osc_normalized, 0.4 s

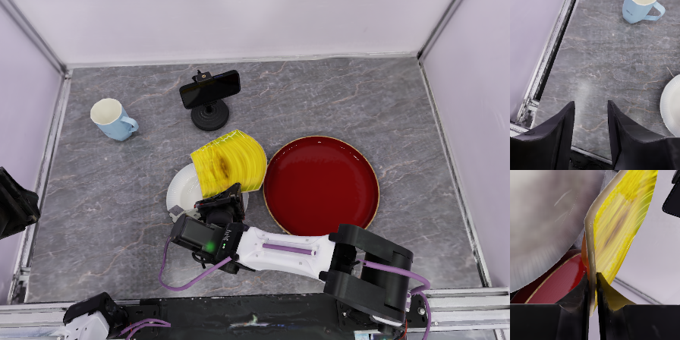R 281 22 101, 85 4 -53, 51 16 84, 6. L 202 381 305, 76 29 -59, 35 -94 -1, 33. Camera 11 -26 848, 39 0 -92, -3 -100 -1

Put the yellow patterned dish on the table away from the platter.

[-0.046, 0.327, -0.015, -0.001, 0.001, 0.295, 1.00, 0.000, 0.000, 0.000, 0.000, 0.000, 0.000, 0.24]
